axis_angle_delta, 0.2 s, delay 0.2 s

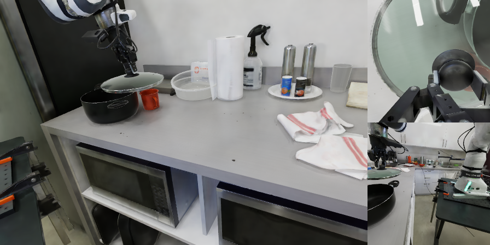R 602 149 217, 21 2 -98, -10 99 0, 46. Camera 265 -673 385, 50 75 -43, 80 -59 -10

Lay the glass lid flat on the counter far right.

position: 4.0 -12.7 -2.0; rotation: -0.08 0.04 -1.00 4.2; gripper: 0.6
